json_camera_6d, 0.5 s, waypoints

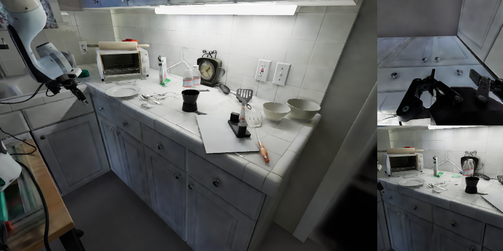R -636 -143 1114, 16 69 71, -73 -40 56, 85. Camera 419, 1 -86 -51
{"arm": {"position": [-0.636, -0.143, 1.114], "rotation": [-0.665, 0.608, -0.434, -0.729, -0.400, 0.555], "gripper": 0.085}}

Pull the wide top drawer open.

{"arm": {"position": [-0.632, -0.142, 1.243], "rotation": [-0.614, 0.694, -0.376, -0.744, -0.348, 0.571], "gripper": 0.063}}
